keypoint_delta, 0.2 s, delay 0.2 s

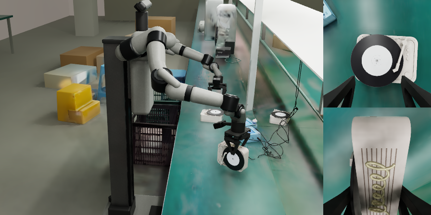R 310 714 1442, 0 100 1, 68 -1 73, 49. L 317 721 2119, -11 88 -46, -97 0 23, 60. Base. Camera 840, 0 34 94, 100 0 0

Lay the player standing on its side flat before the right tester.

R501497499528499528471501466 L500500500504500499496500501 B500500500
